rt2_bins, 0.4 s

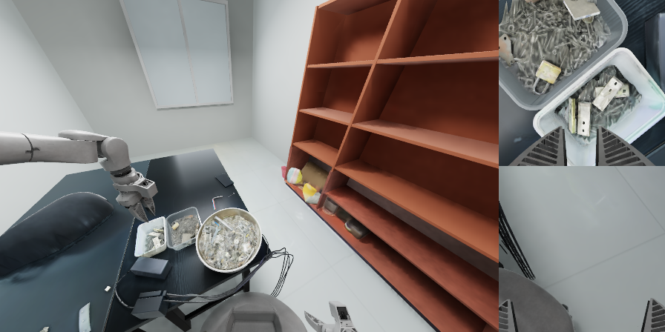R 203 -283 -177, 50 -2 -87, 0 -100 2, 119. L 441 472 149, -1 0 -100, -99 17 1, 29. Base. Camera 48 23 675, 84 1 -54, 1 -100 0

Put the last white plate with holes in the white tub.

0 128 128 128 128 128 128 2 130 128 130 128 127 128 191 128 128 128
